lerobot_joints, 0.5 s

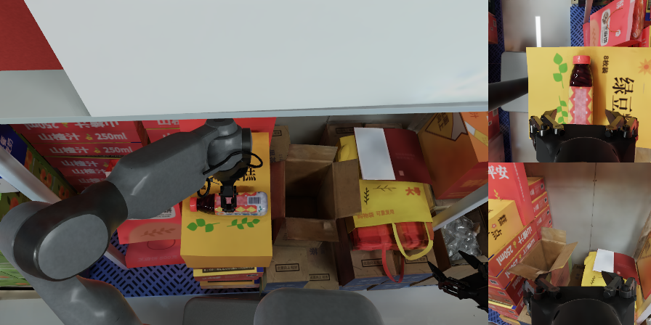R joints 43 -55 -65 123 56 -33 -52, 294 -455 42, 76 31 -57, 36 -93 -3, 89. L joints 91 73 -64 -102 100 -38 -56, 417 92 86, -1 -1 -100, 100 8 -1, 89. Camera 33 57 1077, 43 0 -90, 4 -100 2
{"right_j1.pos": 42.6, "right_j2.pos": -55.5, "right_j3.pos": -65.3, "right_j4.pos": 123.0, "right_j5.pos": 56.2, "right_j6.pos": -33.4, "right_j7.pos": -51.9, "right_grip.pos": 100, "left_j1.pos": 90.5, "left_j2.pos": 73.2, "left_j3.pos": -64.4, "left_j4.pos": -102.0, "left_j5.pos": 99.6, "left_j6.pos": -38.4, "left_j7.pos": -55.8, "left_grip.pos": 99}

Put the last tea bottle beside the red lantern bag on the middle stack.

{"right_j1.pos": 42.6, "right_j2.pos": -55.5, "right_j3.pos": -65.3, "right_j4.pos": 123.0, "right_j5.pos": 56.2, "right_j6.pos": -33.4, "right_j7.pos": -51.9, "right_grip.pos": 100, "left_j1.pos": 99.3, "left_j2.pos": 71.3, "left_j3.pos": -64.4, "left_j4.pos": -105.7, "left_j5.pos": 99.5, "left_j6.pos": -36.6, "left_j7.pos": -44.5, "left_grip.pos": 100}
